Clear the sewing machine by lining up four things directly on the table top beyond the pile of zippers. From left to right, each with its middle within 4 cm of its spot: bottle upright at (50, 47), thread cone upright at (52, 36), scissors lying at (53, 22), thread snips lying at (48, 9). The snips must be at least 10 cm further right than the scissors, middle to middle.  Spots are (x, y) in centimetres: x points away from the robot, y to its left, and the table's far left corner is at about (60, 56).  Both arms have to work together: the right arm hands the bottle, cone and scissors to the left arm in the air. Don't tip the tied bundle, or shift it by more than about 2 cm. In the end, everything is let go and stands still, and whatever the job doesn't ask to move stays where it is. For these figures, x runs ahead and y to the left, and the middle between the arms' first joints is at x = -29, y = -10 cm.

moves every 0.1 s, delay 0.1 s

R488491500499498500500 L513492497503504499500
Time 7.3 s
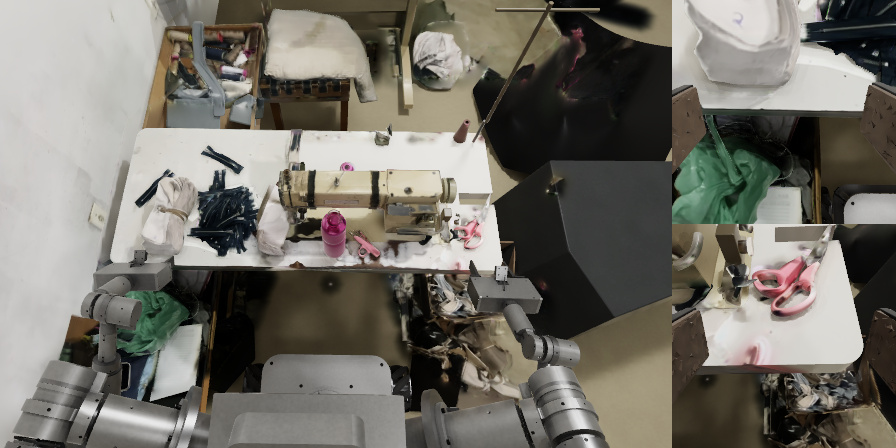C568 R601772331500564577600502498078e598745184 L376770330498583555600501502078e372761216

R476481501498496500500 L525481495507508498500
R461470503498494499500 L537475492509512496500
R452464503497492498500 L543472491510513496500
R446460504497491499500 L547475493511514496500
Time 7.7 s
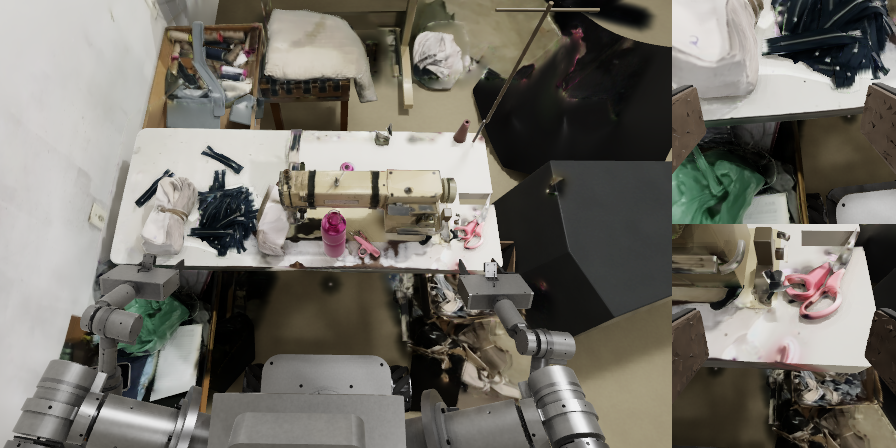C568 R589764331496568573600500506078e597751194 L388763328509578562599498488078e376759208

R446459505498491499500 L549479494511514496500
R443460506498491499500 L550483496510514496500
R441462507497491499500 L552486498510514495500e494486478
R439466509497490500500 L552488500511514495500e489487483
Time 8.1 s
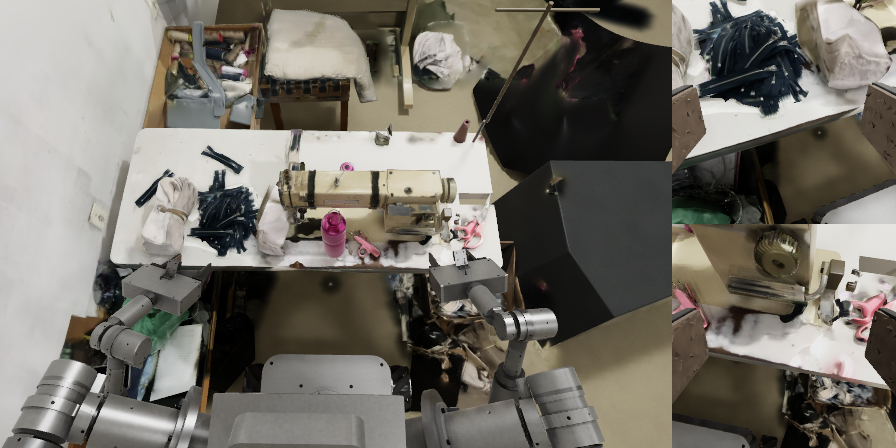C568 R565749332488572568598499519078e590764224 L410755326528566569594494467078e380754197

R438469511497490500500 L552491501511514496500
R436475512497491499500 L553493502510514496500
R434478513497491499500 L553492502510514496500
R434483514497490500500 L552492503510514496500
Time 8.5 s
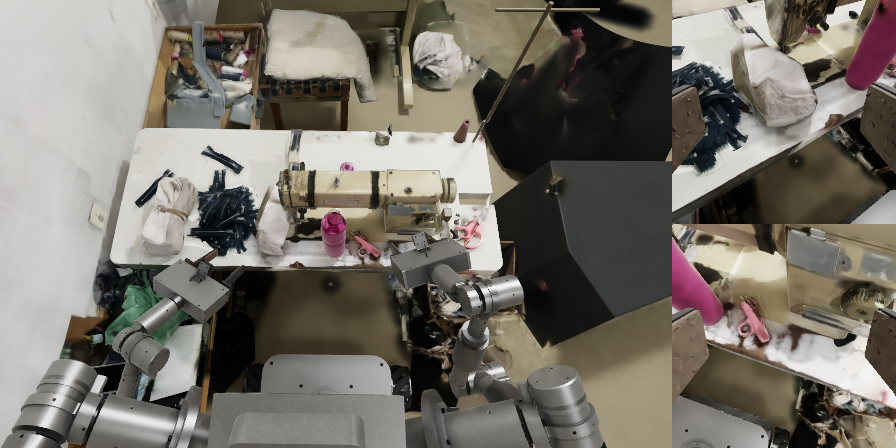C568 R539739336480577561594498533078e573763257 L433752326547553571585495447078e377751193

R435485515497490500500 L552492503511514496500
R438488515497491499500e474479539 L542492503509511497500
R441488514497492499500e478478536 L531494502506508498500
R457491511498494499500 L515495502504505499500
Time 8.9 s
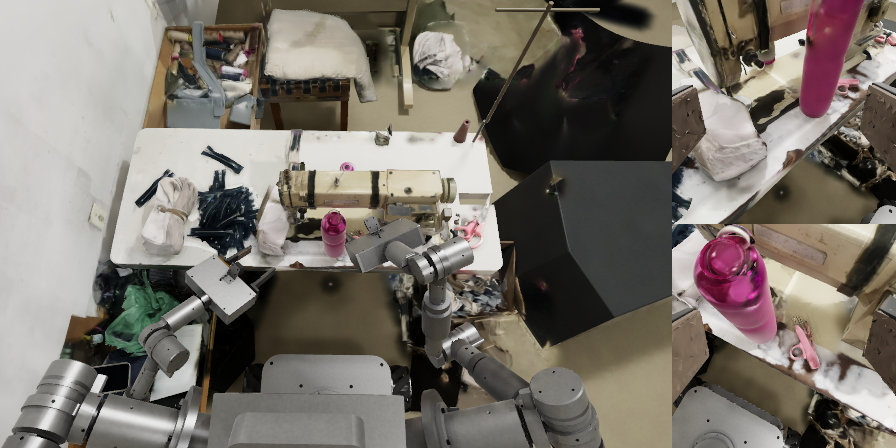C568 R515735341473580554589500545078e561756272 L451751326561543567575498434078e373753197

R469493508498496500500 L503496502
R485496504 L499497502
R496497502e503498507 L499497502
R500498501e505500505 L499498501
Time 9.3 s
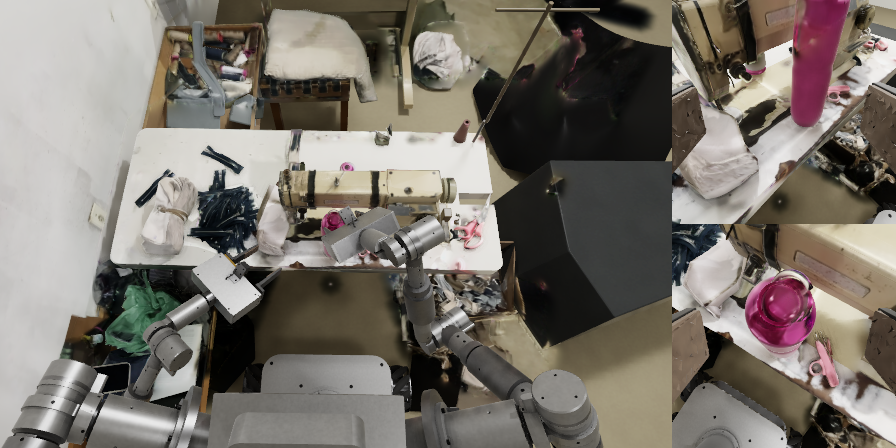C568 R501732344471582550586499551078e555751279 L456749327564540565572499430078e372754200

R501499501 L499498501
L499498501
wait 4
R495511506
R489521511501500501500
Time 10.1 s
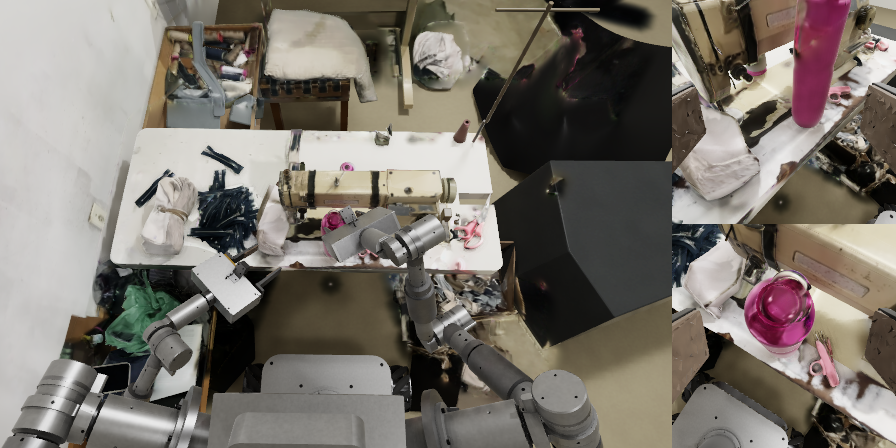C568 R501732345471581550586500551078e556751280 L455749327564540566572499430078e372754200

R490527512
R492529511e517510494
R494529510e518508497
R496529510
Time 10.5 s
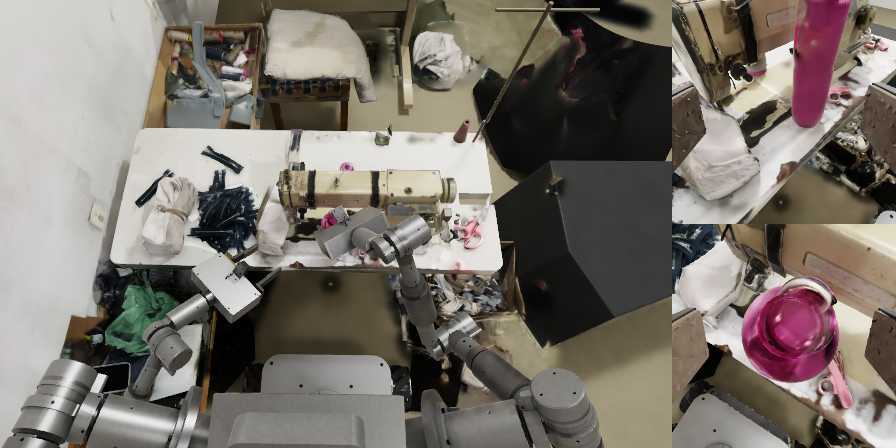C568 R497743350469580551586500551078e560755276 L455749327564540566572499430078e372754200

R496527509
R496523508
R498513504
R500504501
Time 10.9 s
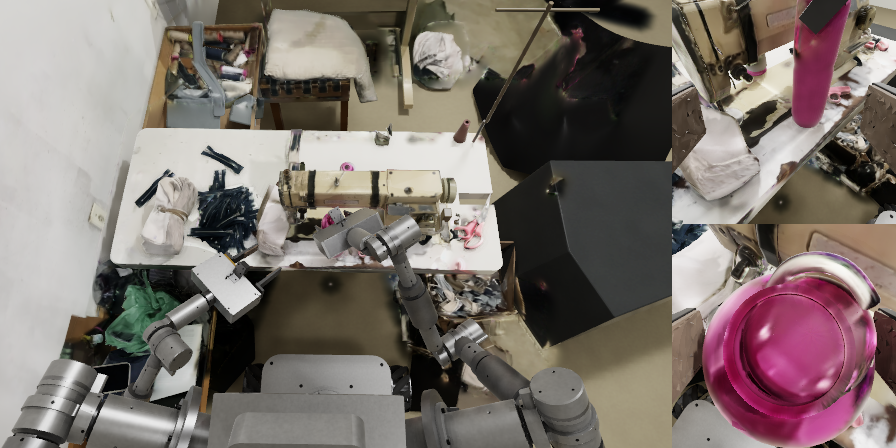C568 R495753353470581551586500551078e564757273 L455749327564540566572499430078e372754200

Re503499504
hold
hold
hold
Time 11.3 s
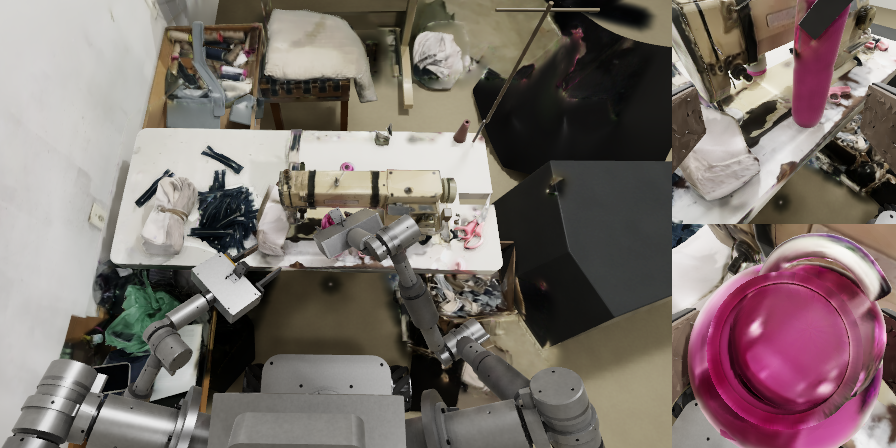C568 R495754353470581551586500551078e565758273 L455749327564540566572499430078e372754200

hold
R499500500500501500460
R499500500500501500460
R500500500500500500460
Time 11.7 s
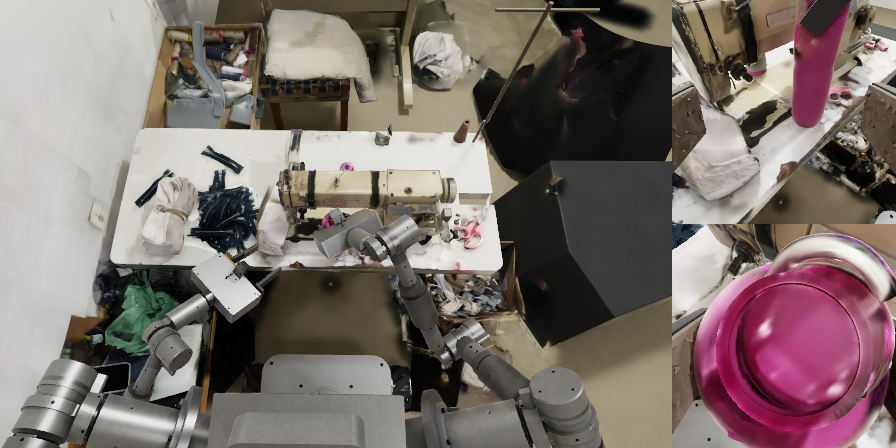C568 R495754353470581551587501550065e565758273 L455749327564540566572499430078e372754200

R501500500500500500460
R500500500500500500460
R499488500
R499476499
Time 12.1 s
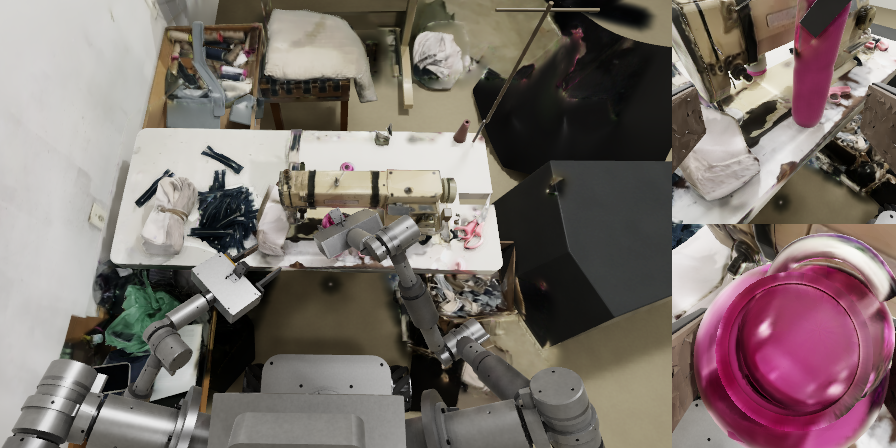C568 R495753353471581550587500550065e565757274 L455749327564540566572499430078e372754200

R497467498
R495462498500499500490
R485464495500496500490
R476468492501493500490
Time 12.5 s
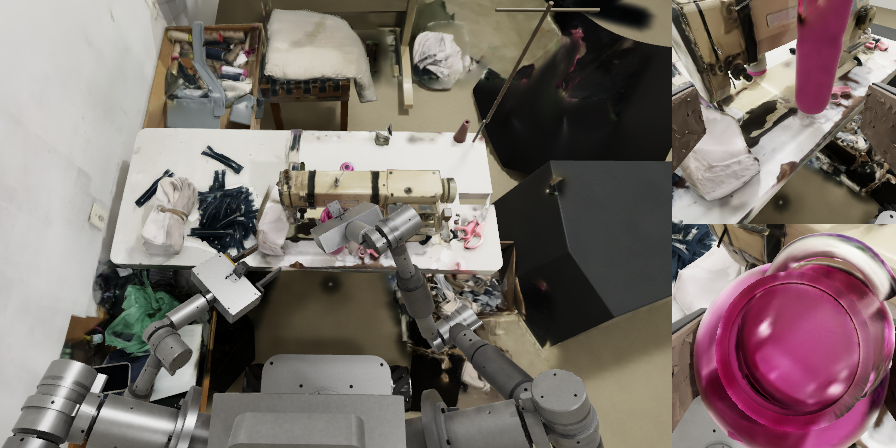C568 R494741352470582550586500551065e559752282 L455749327564540566572499430078e372754200

R466477488501490500490e484482517
R459483486500489500490e484484514
R459486486500489500490
R459487486500488500490
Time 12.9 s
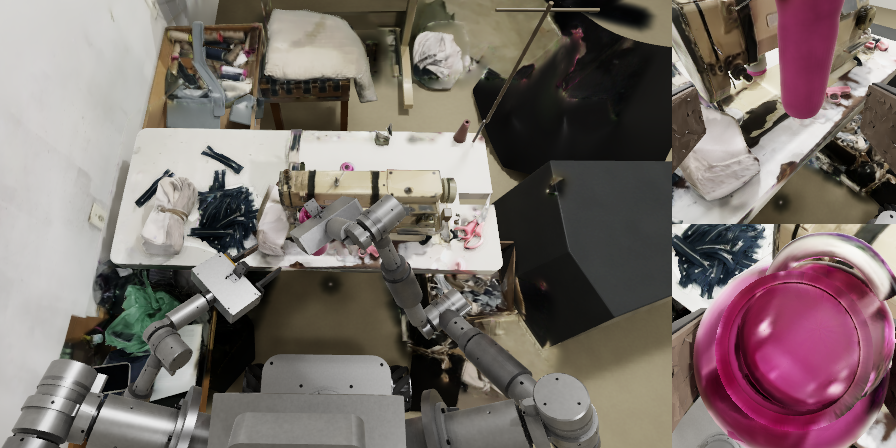C568 R480732347464582545578499563065e552745288 L455749327564540566572499430078e372754200

R468490489500491500490
R476493492500494500490
R488496496500497500490
R496498499
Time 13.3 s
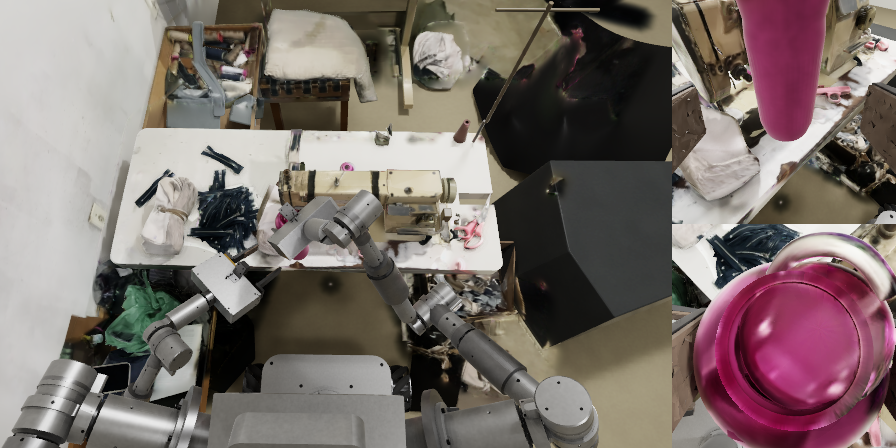C568 R468729343459582541570499571065e546740289 L455749327564540566572499430078e372754200

hold
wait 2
L508504508
L515508517
L519508521
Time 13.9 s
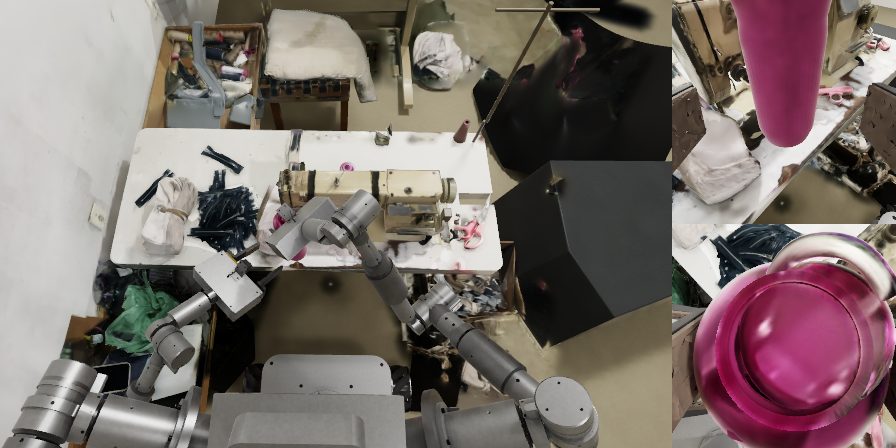C568 R467729343459582540570499572065e546740289 L457750329564540566572500430078e373756203

L520507521
L520505520
L519504519
L516503517
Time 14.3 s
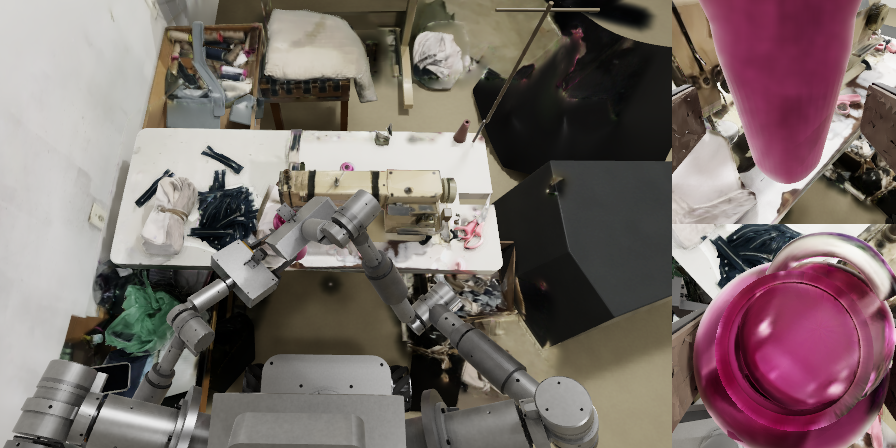C568 R467729343459582540570499572065e546740289 L465754337564540566572500430078e380761212

L515503515e502507522
L509501508500500499460e497504514
L502499502500500500460
L499500500500500500460
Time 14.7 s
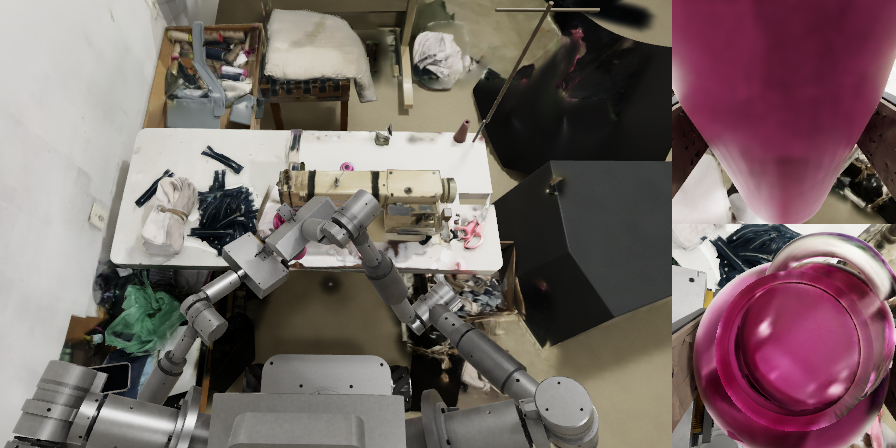C568 R467728343459582540570499572065e546740289 L470755342564540565572499430065e382763219

L500500500500500500460
L500500500500500500460
hold
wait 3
R501500500500500500514
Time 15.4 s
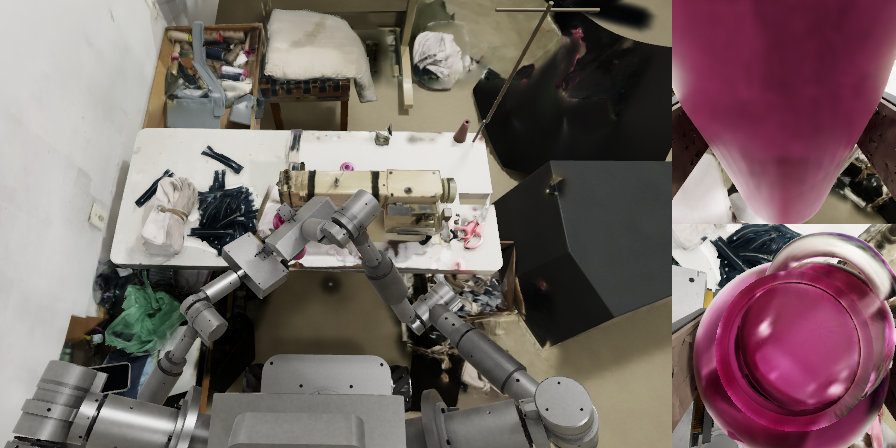C568 R467728343459582540570499572065e546740289 L470755342564540565572499430065e382763219

R501500500500500500513
R500500500500500500509
hold
hold
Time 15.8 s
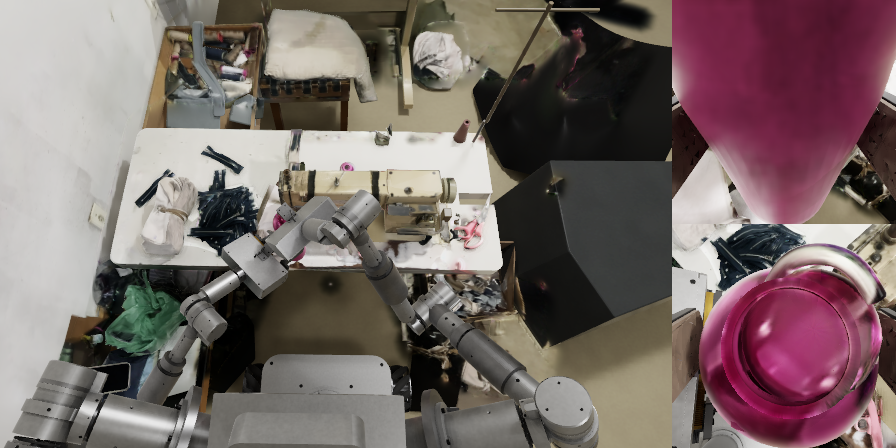C568 R467728343459582541570499572078e545740289 L470756342564541565572499430065e382763219

hold
R506488493
R513475487
R522469495501504501500 L486496505500497500490
R530469506501508502500 L473492510500495500490
R529487525500511503500 L456487516500492500490e484500504
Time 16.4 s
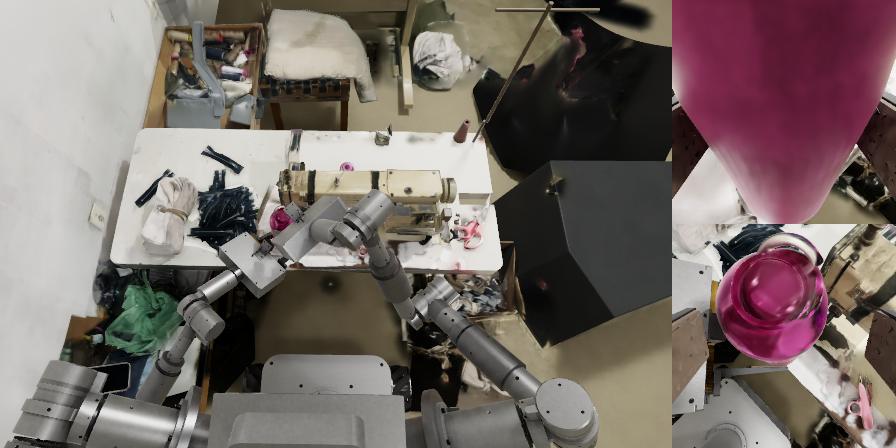C568 R474718340460581542572500569078e545737292 L466755343562540567573499432065e381763219

R525504540500514504500 L446483520500490500490e483500506
R524512545500516503500 L440482525501489501490
R524512545500515503500 L441484526500488500490
R524512545500515504500 L442487531500488500490
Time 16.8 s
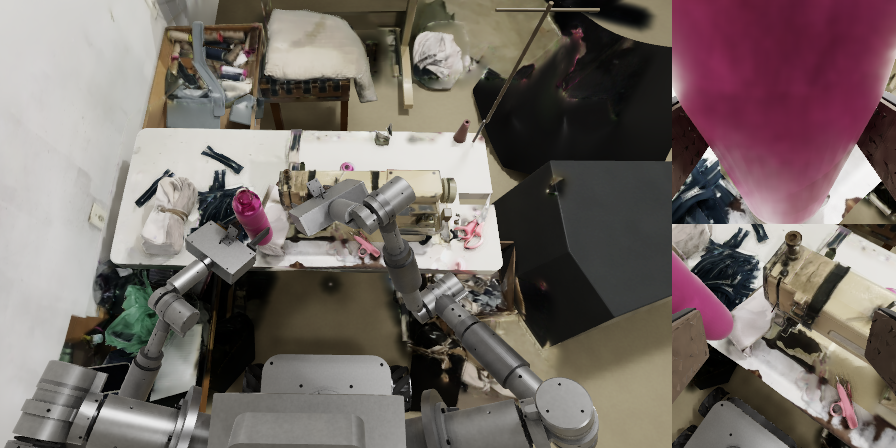C568 R484718356465579551584504553078e549737295 L443748352552541575583499444065e376763222

R524512544500515504500 L443489534500489500490
R523513544500515503500 L445491539500489500490
R522514544499515503500 L447493541500488501490
R520516543497513502500 L449495544501488501490
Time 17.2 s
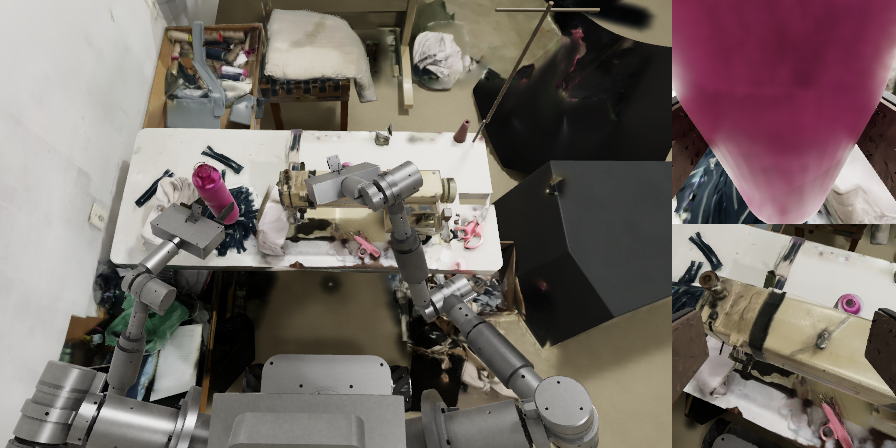C568 R493723375472577557594509533078e554738297 L419745367538541583591499459065e372764231

R519518541496512502500 L451497546501489500490
R517520539494511502500 L451498547500489500490
R515522537492509502500 L452497548500488500490
R512518531493507501500 L452498548501488500490
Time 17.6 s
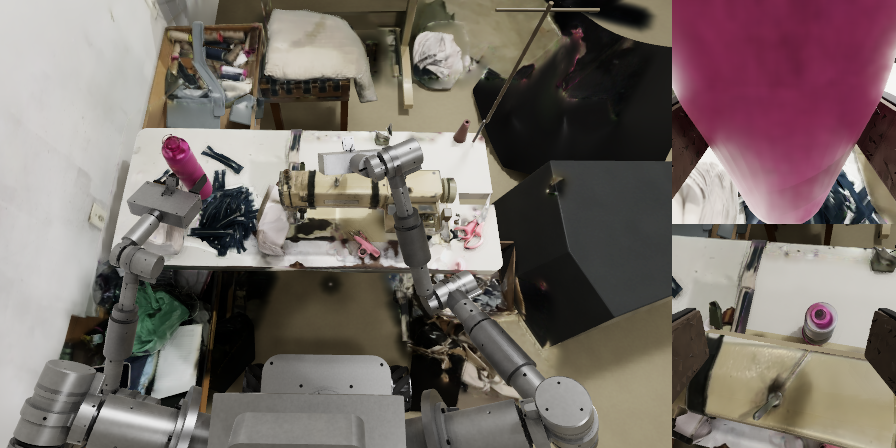C568 R501731390479580556598513517078e555737300 L401745384525542587596499473065e369764243

R509514525495506501500 L452498547501489500490
R504506513498503501500 L452498547500489500490
R501501503 L452497548500488500490
L452499548501489500490
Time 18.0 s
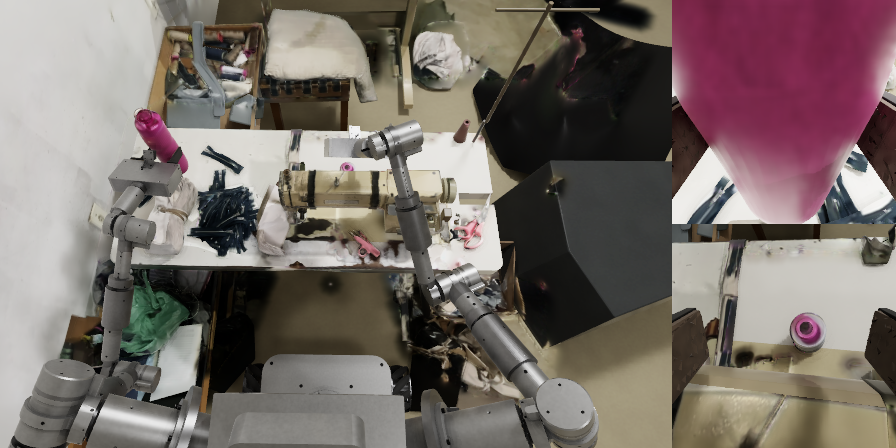C568 R505737400483584551599515508078e556733304 L378746406507542591600500492065e367762260

L452500547501489501490
L453510545500489501490
L455518543500490500490
L464535533500494500490
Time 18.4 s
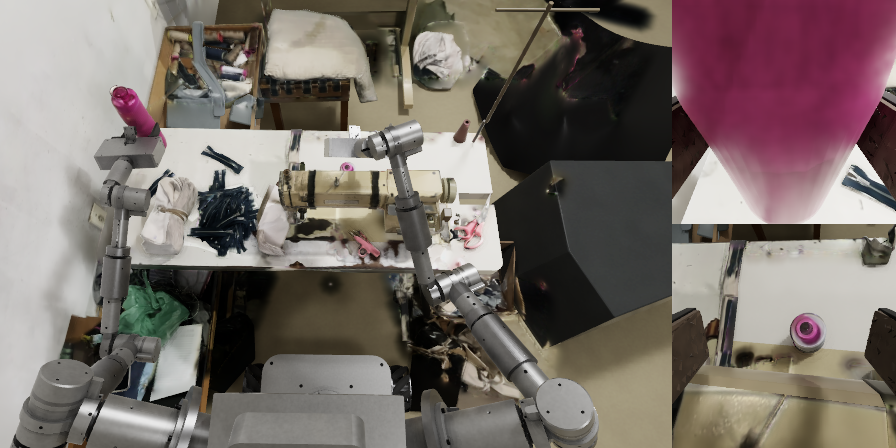C568 R505737400483584551598515508078e556733304 L358749425492542591600501509065e366758273

L472547524501496500490
L481555514
L488555508
L493540504
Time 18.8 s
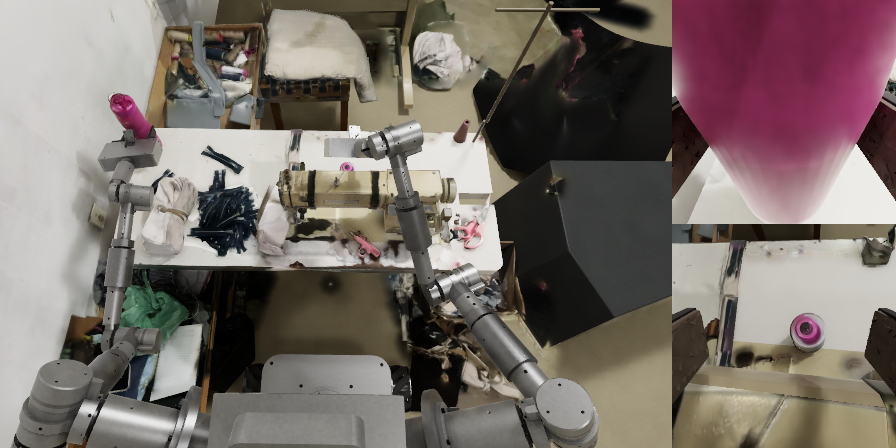C568 R505737400483584551598515508078e556733304 L347770434487541590599500514065e367757277

L496528502
L497519501
L499516500
L500508500
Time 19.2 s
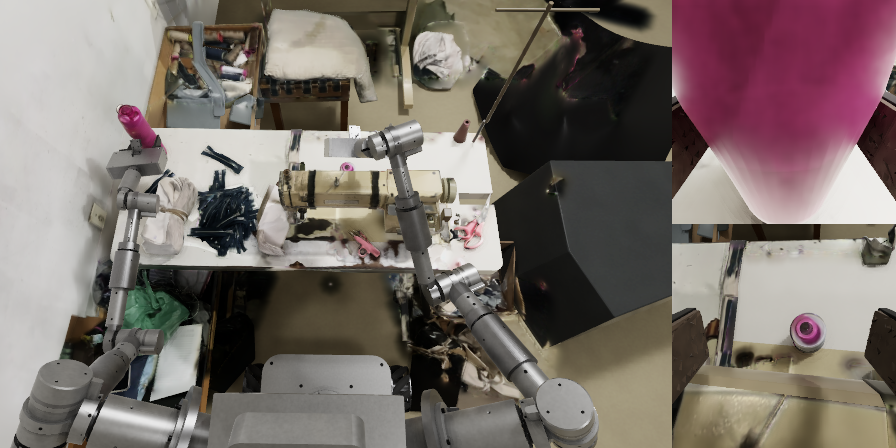C568 R505737400483584551598515508078e556733304 L345781435487541590599500514065e368758276

L500503500
hold
hold
R501513506498501500500 L500501500500500500514
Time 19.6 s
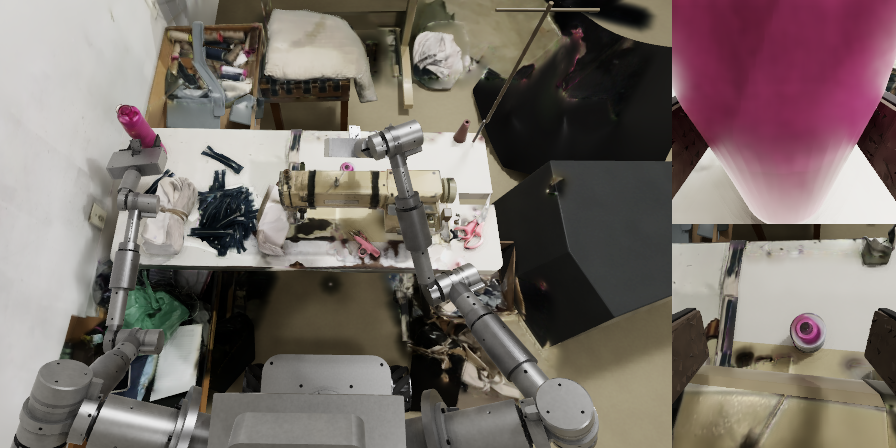C568 R505737400483584551598515508078e556733304 L345781435487540591599500514065e368758276

R501525512497501501500 L500501500500500500514
R501536515495500502500 L500501500500500500510
R502543516494500502500
R502544512492500501500
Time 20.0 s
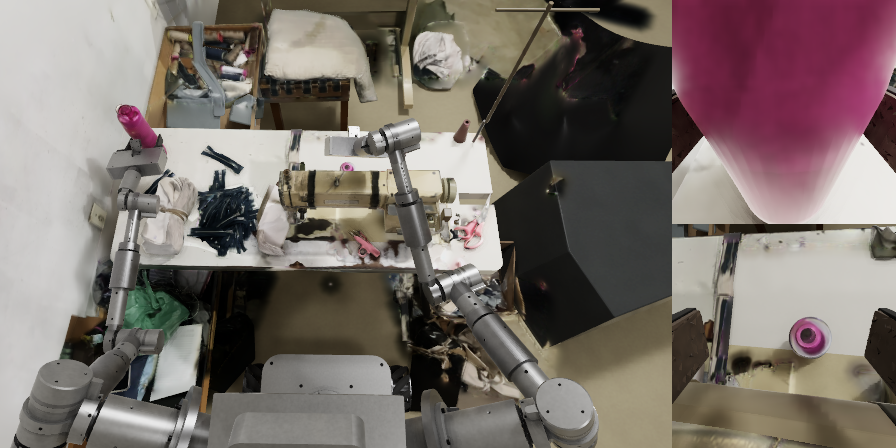C568 R504745404481585549598517507078e557733304 L345781435487540591599500514078e368758276

R501544507491499500500
R501540504491499500500 L501492488
R500538502491499500500 L503484476
R500531501492498499500 L504480466
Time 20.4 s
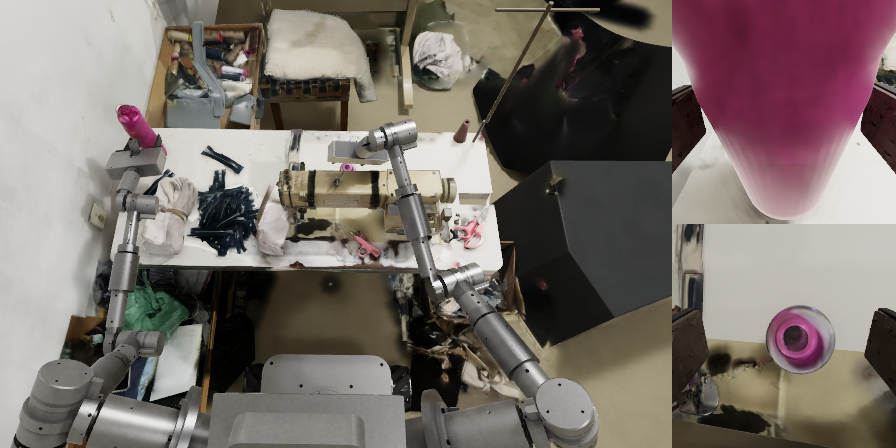C568 R505767408481592535598519505078e558731306 L345778432487539591599500514078e368759273

R500525500493498499500 L505478462
R500521501494499500500 L504482468
R500520501495499500500 L503487475
R500511500 L502494487
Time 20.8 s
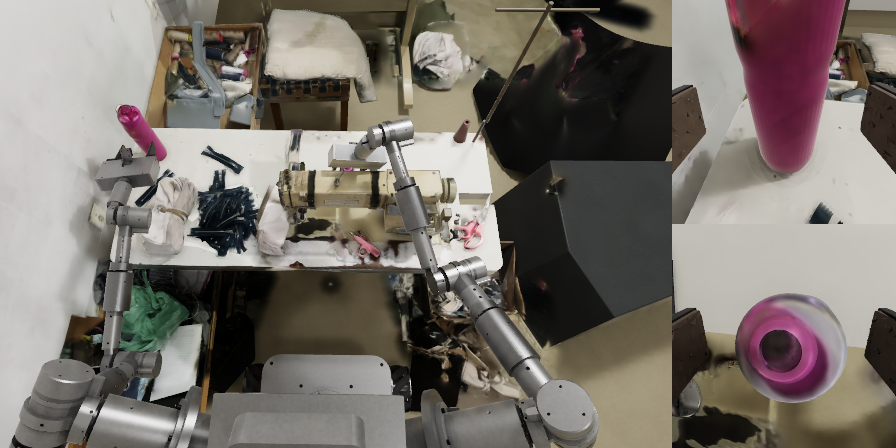C568 R505778408481595526598518506078e558728309 L347769419487539591599500514078e367762263

R500502500 L500499496
hold
hold
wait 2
R500501500500500500460
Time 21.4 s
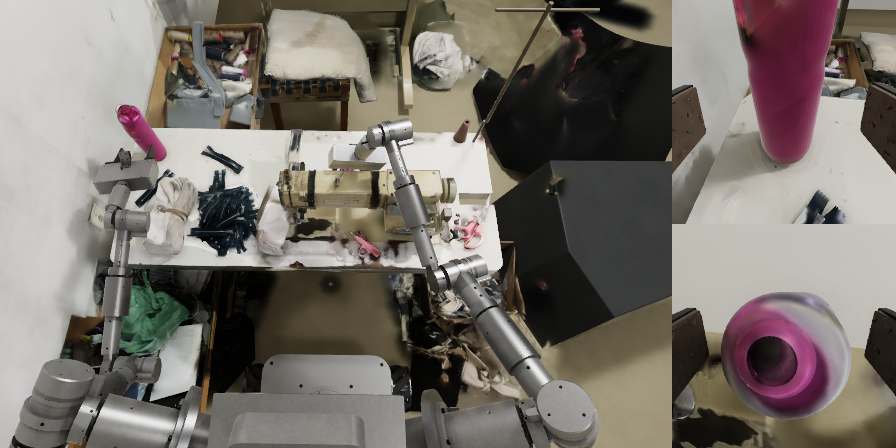C568 R505779408481595524598518506078e558727309 L347768417487539591599500514078e367762260

R500500500500500500460
R500500500500500500460
R500500500500500500460
R500500500500500500460
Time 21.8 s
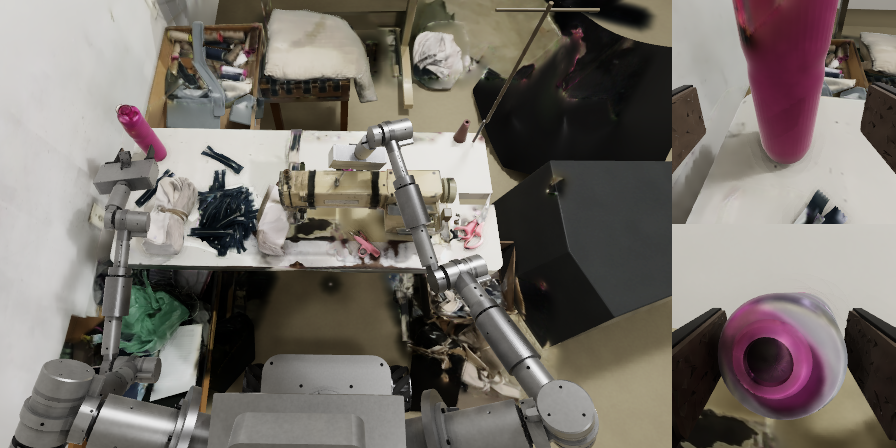C568 R505779408481595524598518506055e558727309 L347768417487539591599500514078e367762260

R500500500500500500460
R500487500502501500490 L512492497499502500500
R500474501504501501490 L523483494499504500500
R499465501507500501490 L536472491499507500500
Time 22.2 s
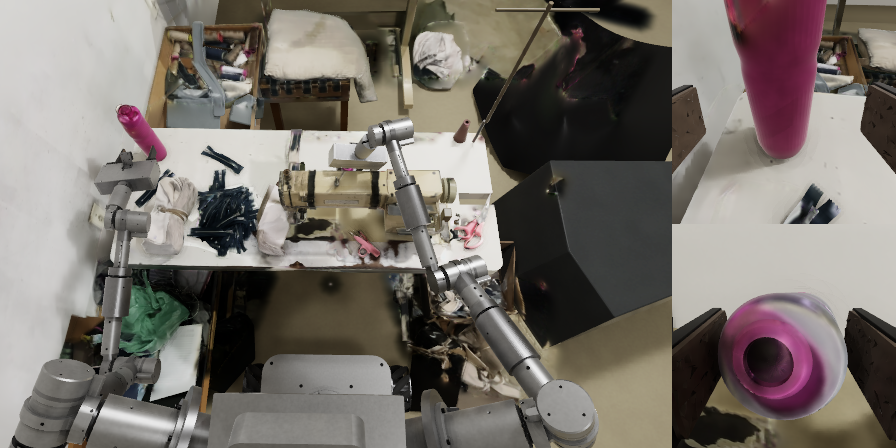C568 R506776408481595526598519505055e558727309 L350766416489541591599500512078e366762260

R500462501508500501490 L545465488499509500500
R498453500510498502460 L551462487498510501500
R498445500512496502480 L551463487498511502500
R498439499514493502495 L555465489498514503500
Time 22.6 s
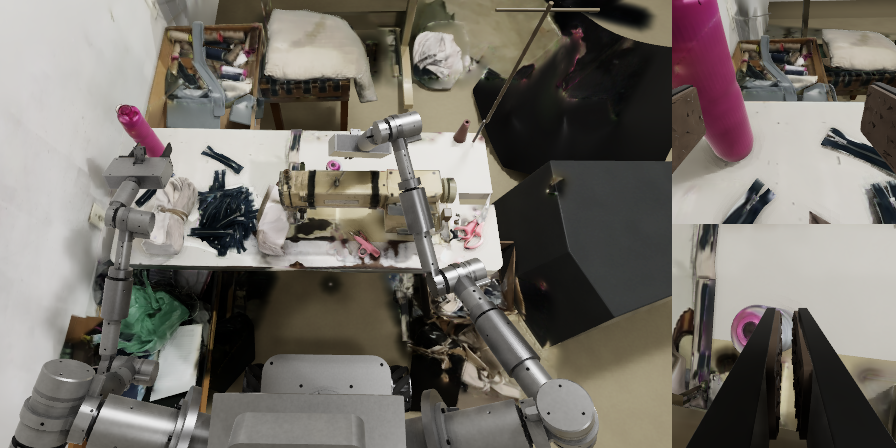C568 R505756409478589539597520510002e559729308 L369752411500543590600501499078e365762261

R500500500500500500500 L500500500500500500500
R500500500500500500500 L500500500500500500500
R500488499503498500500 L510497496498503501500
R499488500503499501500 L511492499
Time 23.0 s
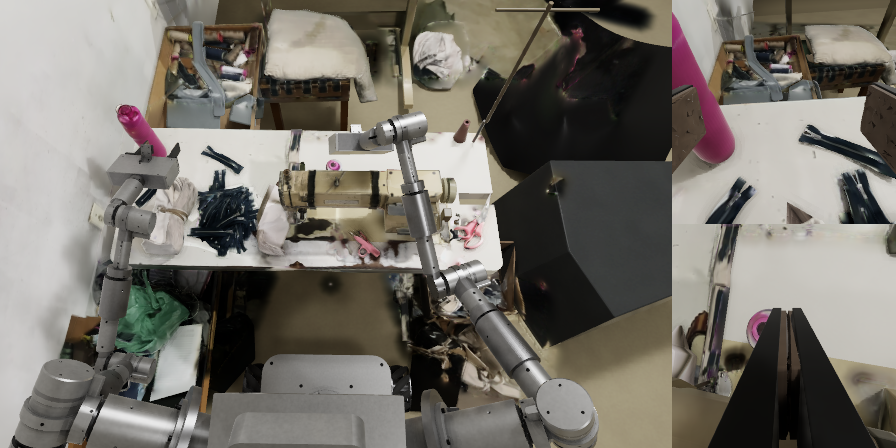C568 R505751408476588542597519514000e559731307 L375749409504545589600502494078e364761263

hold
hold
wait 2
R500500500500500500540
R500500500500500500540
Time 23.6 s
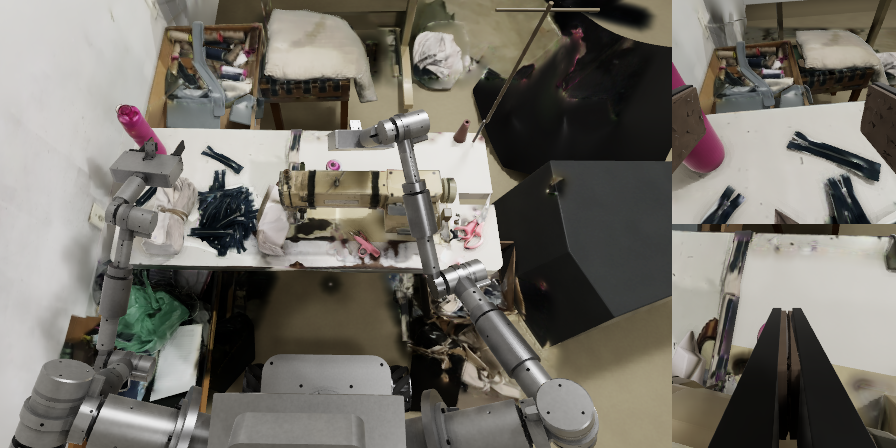C568 R504746409475586545597520516008e559730307 L379746409508544589600502490078e364760264

R500500500500500500540
R500500500500500500540
R500500500500500500527
R500500500500500500506
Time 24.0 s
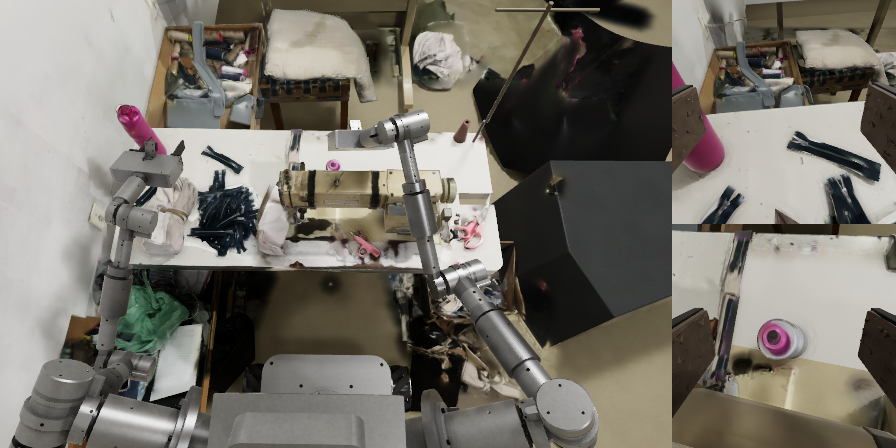C568 R504746409475586545597520516075e559730307 L379746409508544589600502490078e364760264

hold
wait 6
R495514501498501499500
R491528502496502499500
R488538501494503499500
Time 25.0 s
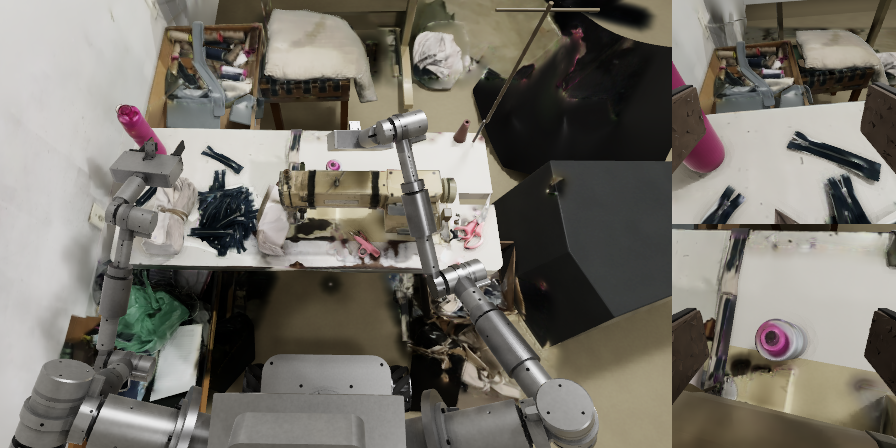C568 R503750409476587543597520514078e558730307 L379746409508544589600502490078e364760264

R487542502494504499500
R488541501494503498500
R489537501494502499500
R492531501495501499500
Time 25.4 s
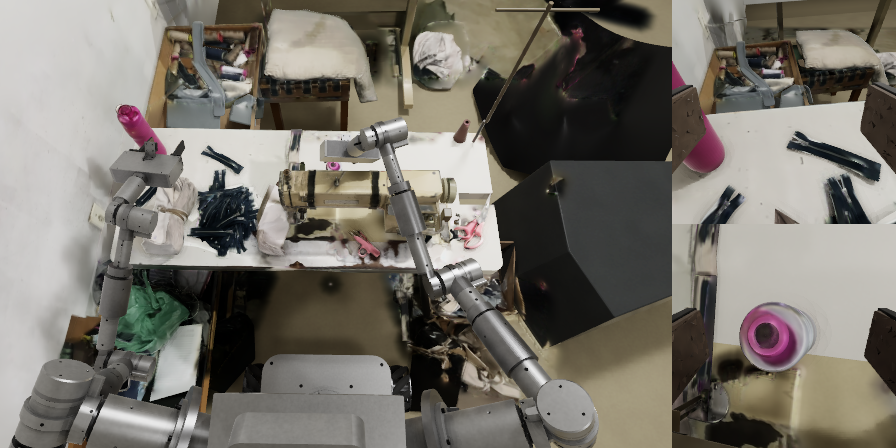C568 R499768409480591536598519508078e556729307 L379746409508544589600502490078e364760264

R494526500496500499500
R495522500496499500500
R496521500496499500500
R498512500
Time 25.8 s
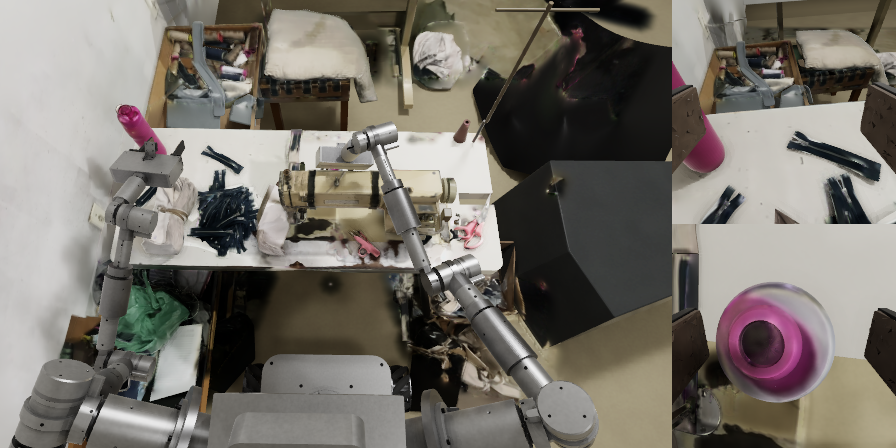C568 R496779409480593530598518507078e555726308 L379746409508544589600502490078e364760264

R499503500
hold
hold
R500500500500500500460
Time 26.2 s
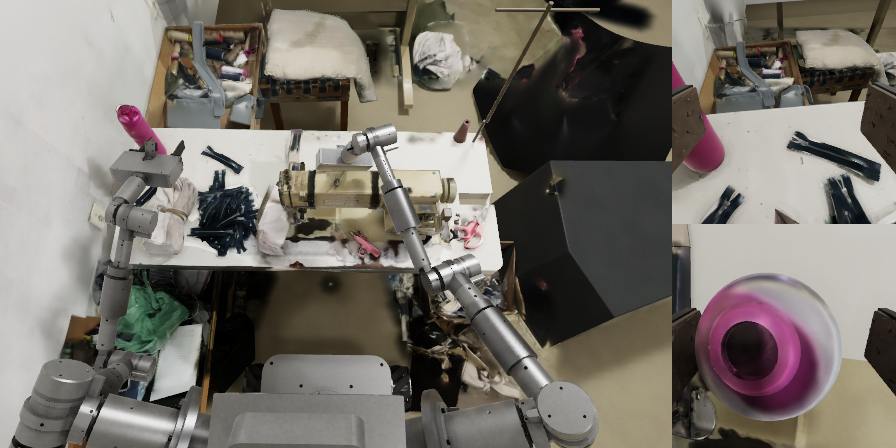C568 R496781409480594529598519507078e555726308 L379746409508544589600502490078e364760264

R500500500500500500460
R500500500500500500460
R500500500500500500460
R500500500500500500460
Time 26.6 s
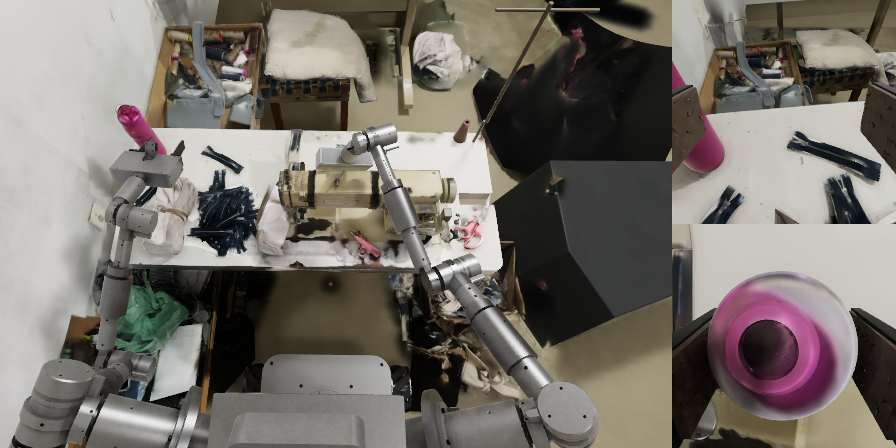C568 R496781409480593530598518507053e555726308 L379746409508544589600502490078e364760264

R500500500500500500460
R500495500
R500489501501501500490
R500488501
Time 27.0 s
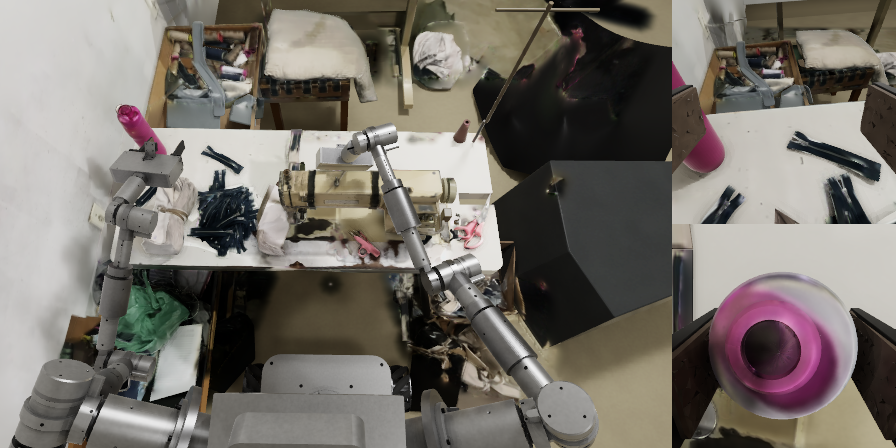C568 R496780409480593530598519507052e555726308 L379746409508544589600502490078e364760264

R500489501502500500490
R500494501
R500498500
hold
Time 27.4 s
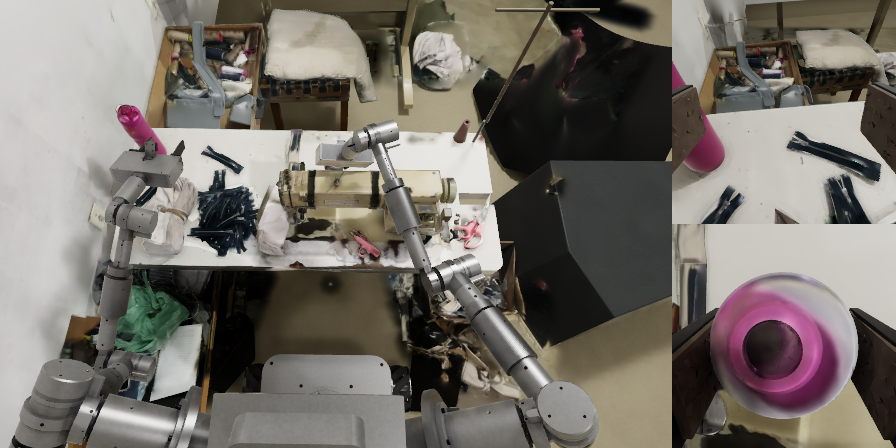C568 R496776410480592532598519507052e555726308 L379746409508544589600502490078e363760264

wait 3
R500486501503501500490 L513493499499506502500
R500472501507502500490 L526486497498512504500
R501458501509499501490 L541477495496518507500
R501449500510496502490 L552470494494523508500
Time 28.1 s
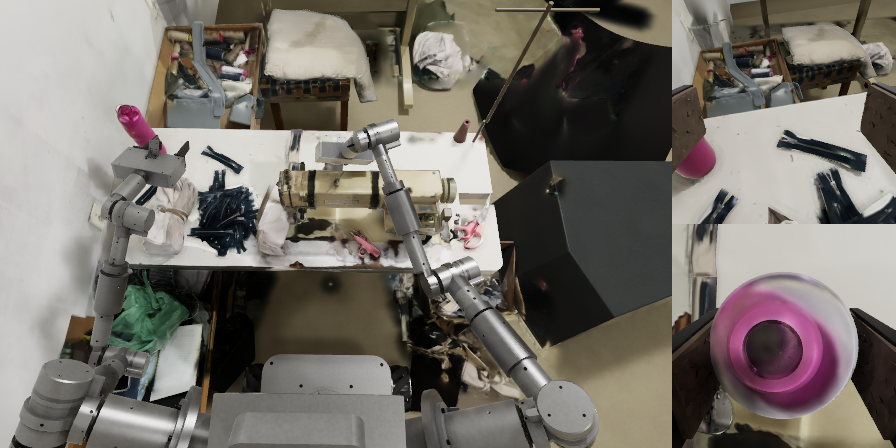C568 R496767410480590538598519507052e555728307 L386743408516548586597506479078e360757269

R502440499511495502490 L557467493494525509500
R503435499512494502490 L558468493495526509500
R503435494512487503490 L561470492495526509500
R502435489511480504490 L561472492494526509500
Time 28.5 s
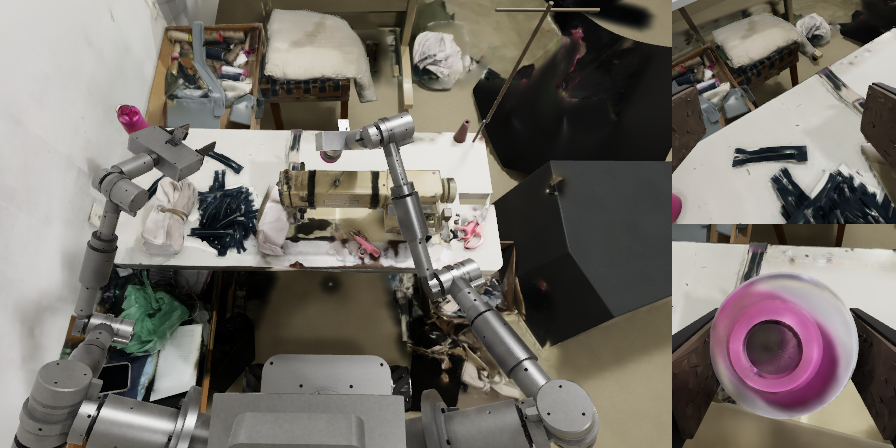C568 R496741409473582550596520521052e556729306 L410731405539558571581514444078e353745287

R502448484509475504490 L563474491494526509500
R501461481507472504490 L563474490495526509500
R501473479504470504490 L564477489495526509500
R500478478503469503490 L564479489494526509500
